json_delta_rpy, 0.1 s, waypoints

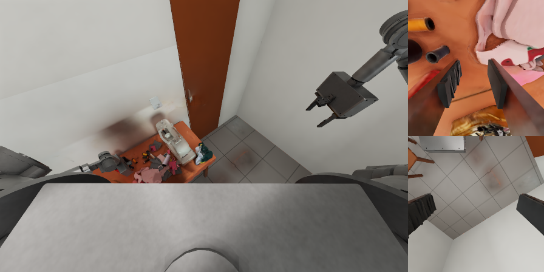R 427 -526 633, -1 -1 -100, 100 0 -1, 96. L 321 599 95, -2 1 -100, -68 -73 1, 31. Base. Camera 62 -1 1038, 53 0 -85, 0 -100 0

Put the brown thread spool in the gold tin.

{"right": {"position": {"x": -0.1, "y": 0.0, "z": 0.1}}, "left": {"position": {"x": 45.6, "y": -29.6, "z": -4.1}, "rotation": {"roll": -0.3, "pitch": -0.2, "yaw": -4.0}}, "base": {"forward": -0.1, "left": 0.0, "turn_left": 0.0}}
